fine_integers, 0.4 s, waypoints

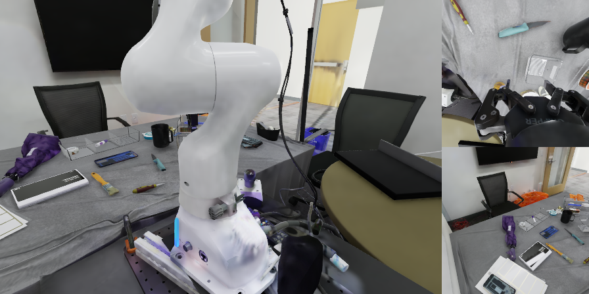R 471 -255 125, 1 0 -100, 92 -40 1, 88. Camera -315 224 433, 72 -58 -38, -63 -78 0
47135,-25484,12450,26225,17159,161,8800

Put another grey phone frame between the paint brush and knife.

46806,-44046,11526,30183,8699,-49,8800
